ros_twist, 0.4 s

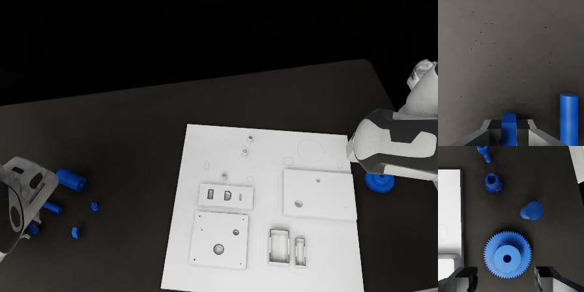R 463 -412 62, 0 0 -100, -27 -96 0, 49. L 482 333 26, 0 0 -100, 82 -57 0, 11. Camera 143 7 765, 53 -9 -85, -18 -98 0

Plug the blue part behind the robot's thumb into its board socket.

right_twist: {linear: {x: 0.000, y: 0.000, z: -0.023}, angular: {x: 0.00, y: 0.00, z: 0.00}}
right_gripper: {position: 0.048}
left_twist: {linear: {x: 0.001, y: -0.152, z: 0.098}, angular: {x: 0.01, y: -0.01, z: -0.55}}
left_gripper: {position: 0.000}
